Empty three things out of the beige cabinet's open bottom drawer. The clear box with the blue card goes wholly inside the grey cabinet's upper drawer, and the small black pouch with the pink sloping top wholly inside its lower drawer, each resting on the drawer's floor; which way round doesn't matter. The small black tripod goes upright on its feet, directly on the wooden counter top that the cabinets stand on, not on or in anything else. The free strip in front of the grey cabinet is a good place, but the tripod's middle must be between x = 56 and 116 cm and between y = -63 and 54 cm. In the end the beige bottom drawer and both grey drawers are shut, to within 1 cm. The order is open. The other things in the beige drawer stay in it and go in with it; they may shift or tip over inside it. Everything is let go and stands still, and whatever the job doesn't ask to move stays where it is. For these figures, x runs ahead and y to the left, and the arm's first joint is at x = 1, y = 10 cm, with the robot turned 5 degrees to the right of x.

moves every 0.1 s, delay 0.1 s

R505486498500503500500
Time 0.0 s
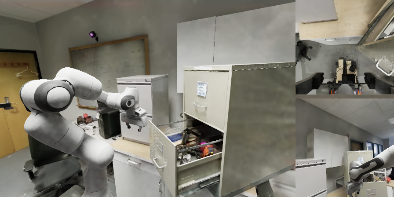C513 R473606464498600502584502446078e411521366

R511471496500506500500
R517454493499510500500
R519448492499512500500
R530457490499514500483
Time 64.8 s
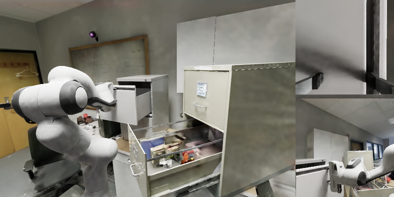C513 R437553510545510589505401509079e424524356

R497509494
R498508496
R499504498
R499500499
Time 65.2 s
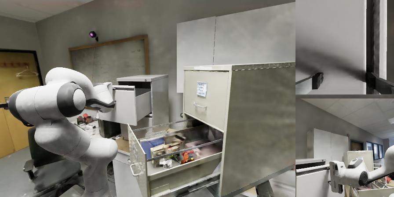C513 R437552508545511588505401510079e423525354

R497498494
R494497489
R495494479500501501494
R498492474500501503494
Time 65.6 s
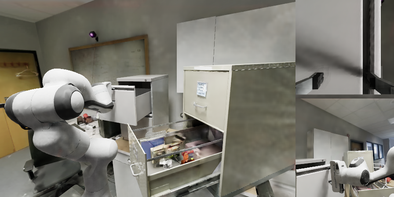C513 R435551505545512589506401511075e422528351

R516484473498503509488
R532478475497504514488
R540474477497504516488
R536475476497504516495
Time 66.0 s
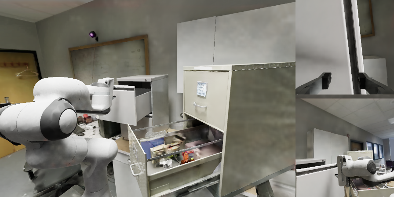C513 R443543495546520586522403511051e423536340

R534477476496505516491
R534475476496504516500
R529479481498503513500
R524483485498502510500
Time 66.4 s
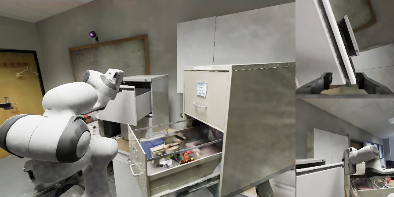C513 R458533485546534582545412512045e434544332

R510493493498501505500
R502498497
R498502500
hold
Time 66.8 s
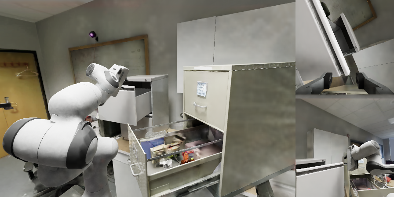C513 R463530482544539581551415513045e439547330

hold
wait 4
R502502500499501501500e497499501
R510508500497504504500e494496502
R521517499494508507500e489492505
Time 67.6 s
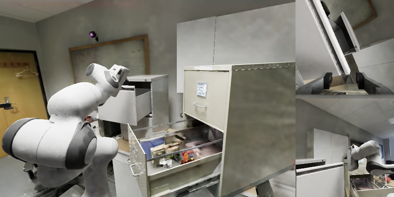C513 R464531482545540580553416513045e438546331

R530526498491511511500e486488508
R537533494489513516500e483485511
R540540489488515519500e481483514
R542546482486518522500e479481517
